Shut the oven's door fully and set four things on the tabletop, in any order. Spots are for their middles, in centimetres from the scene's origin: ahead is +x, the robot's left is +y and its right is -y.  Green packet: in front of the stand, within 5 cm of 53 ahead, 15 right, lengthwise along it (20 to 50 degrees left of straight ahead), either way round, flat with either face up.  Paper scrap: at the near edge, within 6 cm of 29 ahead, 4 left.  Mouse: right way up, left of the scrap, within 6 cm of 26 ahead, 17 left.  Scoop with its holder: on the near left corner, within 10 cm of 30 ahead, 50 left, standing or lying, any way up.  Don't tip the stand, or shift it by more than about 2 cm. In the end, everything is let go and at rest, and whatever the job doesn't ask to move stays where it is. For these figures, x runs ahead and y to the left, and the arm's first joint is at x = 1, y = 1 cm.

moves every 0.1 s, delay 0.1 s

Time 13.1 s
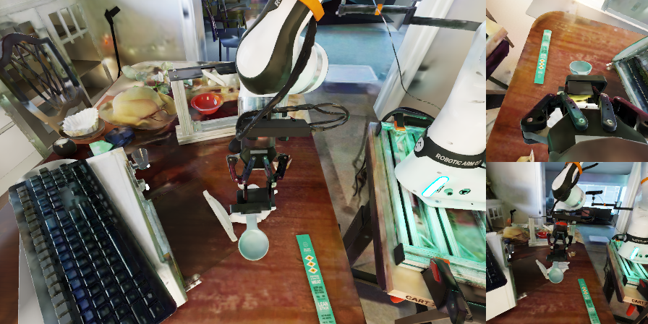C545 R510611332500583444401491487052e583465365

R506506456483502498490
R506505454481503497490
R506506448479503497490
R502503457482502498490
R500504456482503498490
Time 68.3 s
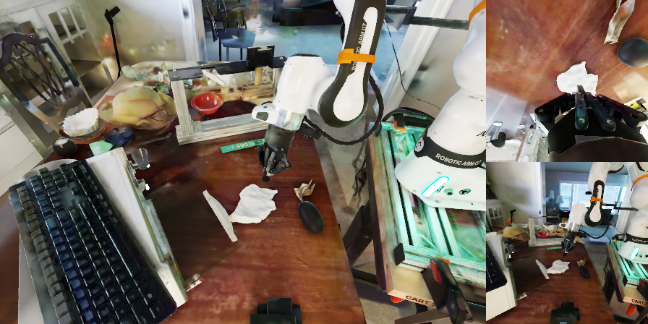C545 R514633370474592470556489418000e584483407

R456504499491502516500
R456504500492502517500
R454503501492502518500
R449502503492503520500
R458503502493503516500
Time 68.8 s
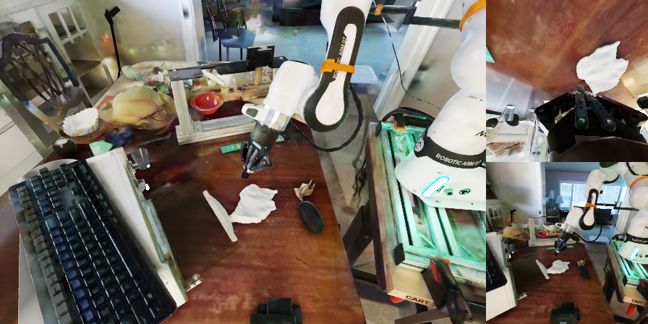C545 R500634374460585466555493417000e583494417

R457506501493503516500
R455508499493502517500
R453508499493502518500e499563527
R463507497493502515500
R470512493494502511500
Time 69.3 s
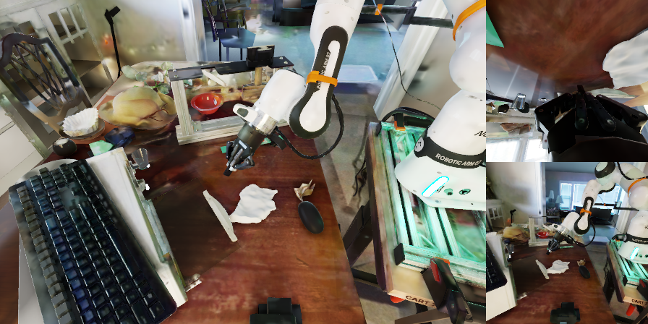C545 R485637378445576464554499416000e582509424

R476515490495502509500
R479515487496502507500
R481514486496501506500
R483512486497501506500
R485511487498501505500
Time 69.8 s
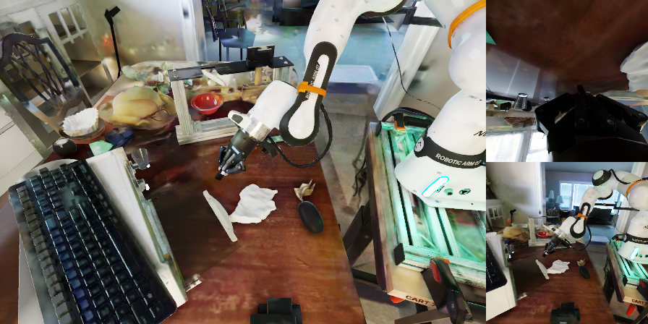C545 R479642378442572462553499415000e581519427

R487509488498501505500
R488509488498501505500
R489509489499501505500
R490509489499501504500
R492508490499501504500
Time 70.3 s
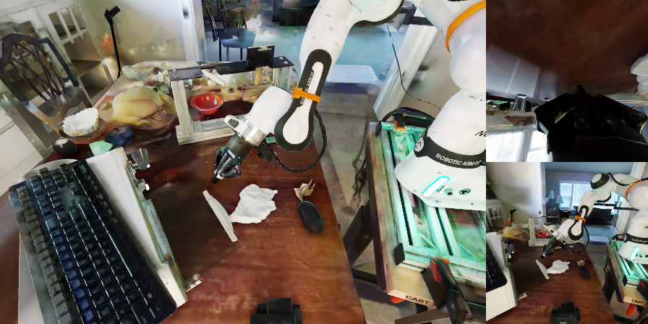C545 R476644377440571462553499415000e580524427

R495506491499501504500e494514498
R497505492499501503500
R498504492499501503500
R498503492499501503500
R498502492499501503500
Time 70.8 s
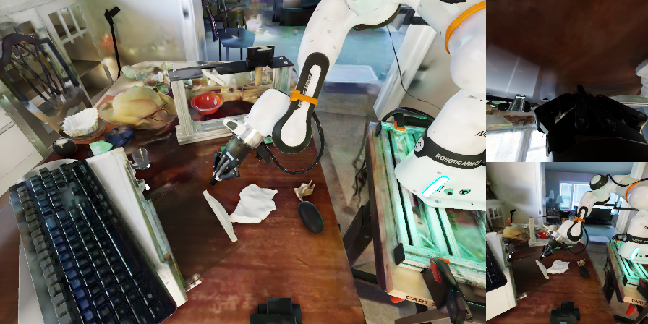C545 R475645376440570462554500416000e579526427

R498502493499501502500
R499502494
R500502498
hold
R500500502
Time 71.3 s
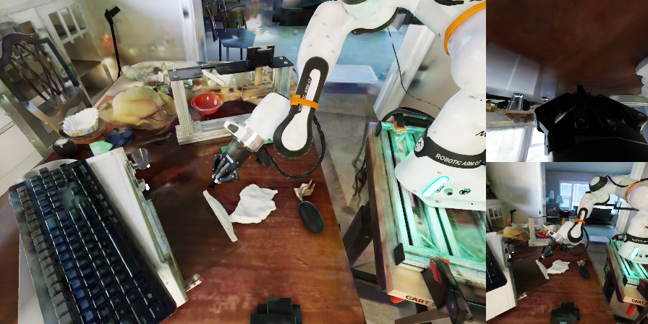C545 R475646374438568461553500415000e578527427

R500500502
hold
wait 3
R493500495
R485501490
R480501488
